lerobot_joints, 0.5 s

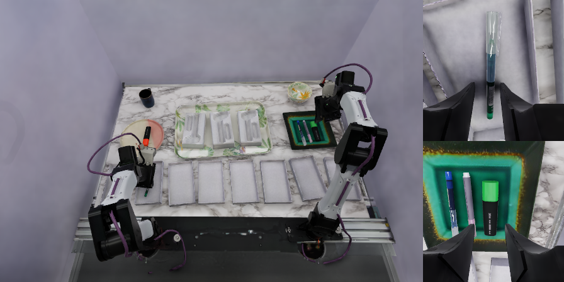R joints -16 119 103 -52 -7 -16, 446 -423 98, 40 1 -92, 2 -100 0, 39. L joints 13 72 34 -30 10 23, 227 343 19, 39 -9 -91, -20 -98 1, 33. Camera -151 58 962, 51 1 -86, -4 -100 -3
{"right_j1.pos": -16.4, "right_j2.pos": 118.5, "right_j3.pos": 103.3, "right_j4.pos": -51.8, "right_j5.pos": -7.0, "right_j6.pos": -16.3, "right_grip.pos": 47, "left_j1.pos": 13.0, "left_j2.pos": 72.0, "left_j3.pos": 33.9, "left_j4.pos": -29.5, "left_j5.pos": 10.1, "left_j6.pos": 22.6, "left_grip.pos": 39}

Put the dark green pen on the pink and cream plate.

{"right_j1.pos": -16.4, "right_j2.pos": 118.5, "right_j3.pos": 103.3, "right_j4.pos": -51.8, "right_j5.pos": -7.0, "right_j6.pos": -16.3, "right_grip.pos": 47, "left_j1.pos": 12.7, "left_j2.pos": 72.4, "left_j3.pos": 32.7, "left_j4.pos": -28.0, "left_j5.pos": 10.4, "left_j6.pos": 22.9, "left_grip.pos": 3}
